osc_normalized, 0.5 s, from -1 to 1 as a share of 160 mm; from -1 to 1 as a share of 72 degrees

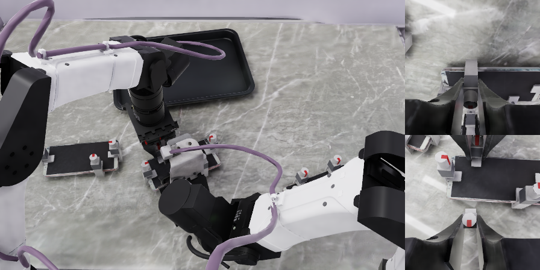R 210 52 48, 77 42 -48, 48 -88 -1, 16. L 307 94 43, 11 5 -99, 41 -91 0, 16. Camera -116 2 711, 57 0 -82, 0 -100 0

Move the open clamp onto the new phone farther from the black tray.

[-0.003, -0.001, 0.000, 0.000, 0.000, 0.000, 1.00, 0.000, 0.000, 0.000, 0.002, 0.001, -0.001, 1.00]
